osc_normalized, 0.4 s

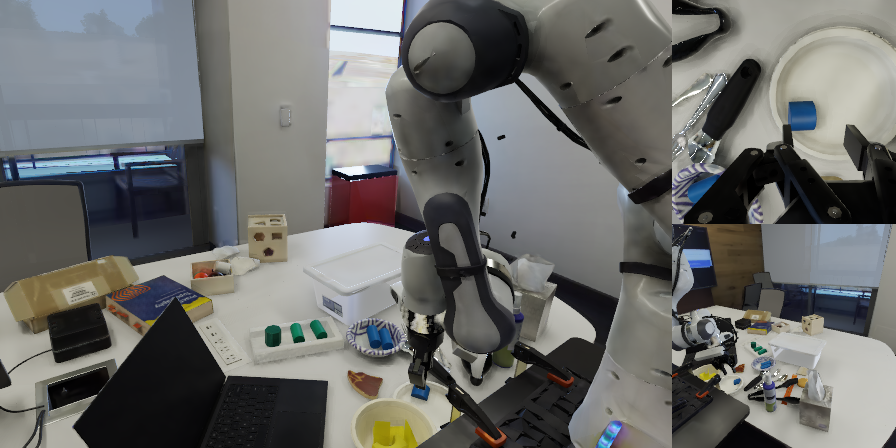R 345 -5 81, 9 -26 -96, -44 86 -27, 49. Camera -87 588 664, 73 -59 -34, -61 -79 3

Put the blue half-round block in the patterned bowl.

[0.002, -0.006, -0.017, -0.004, -0.002, 0.003, -0.12]
